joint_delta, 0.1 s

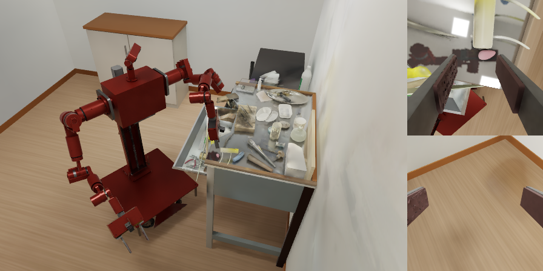R joints 112 -78 -84 -78 16 53 -10, 611 -405 -232, 75 0 -66, 0 -100 1, 94. L joints -28 99 21 -46 -116 93 -94, 572 171 81, 13 12 -98, 70 -71 1, 40. Torso joints 560. Base. Head 47 37. Camera 1383 -651 1142, -56 50 -66, 67 75 0

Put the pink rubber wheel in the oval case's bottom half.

L505513505524497504496501 B500500500 E499500
